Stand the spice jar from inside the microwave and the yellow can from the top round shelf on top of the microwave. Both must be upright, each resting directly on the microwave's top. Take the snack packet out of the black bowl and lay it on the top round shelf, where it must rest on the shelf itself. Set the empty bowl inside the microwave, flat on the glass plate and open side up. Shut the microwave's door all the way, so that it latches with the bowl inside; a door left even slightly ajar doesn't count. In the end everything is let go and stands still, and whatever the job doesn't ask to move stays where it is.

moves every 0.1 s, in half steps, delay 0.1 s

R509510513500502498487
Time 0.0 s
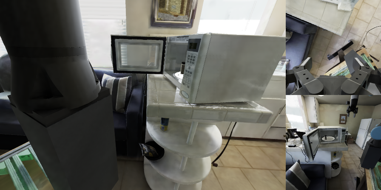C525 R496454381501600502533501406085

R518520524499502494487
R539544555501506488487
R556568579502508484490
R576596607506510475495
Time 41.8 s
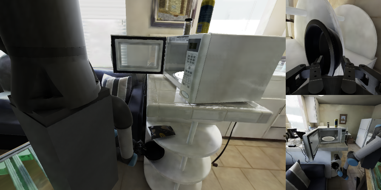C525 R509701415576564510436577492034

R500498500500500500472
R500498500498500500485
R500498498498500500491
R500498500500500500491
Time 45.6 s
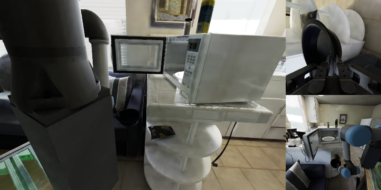C525 R459619422572568513433573486009

R485262556500486496491
R503262554500488496491
R521262552500490496491
R545270550502492496491
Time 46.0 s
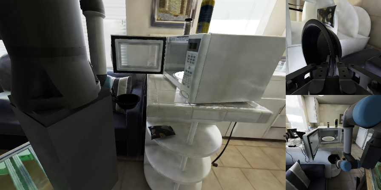C525 R457591429572567517435574482009

R565276548502496496491
R587290546501498494491
R600304543
R620322541501502494491
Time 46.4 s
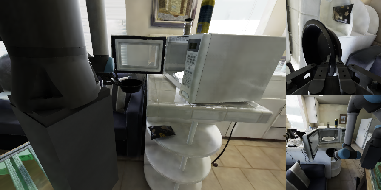C525 R464565436573566519437575481009

R634336538501504494491
R658358537502506496491
R678376536502508496491
R700406534502510496491
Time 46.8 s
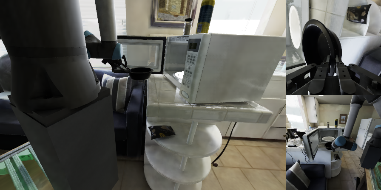C525 R480545441575564518439577482009

R716430532502512496491
R728458529503514494491
R735478526503514494491
R729494523504514496491
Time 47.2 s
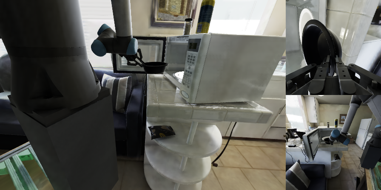C525 R505536445577563514439578485009

R719504520502512496491
R700510517502512498491
R684510515500510500491
R674512514500508500491
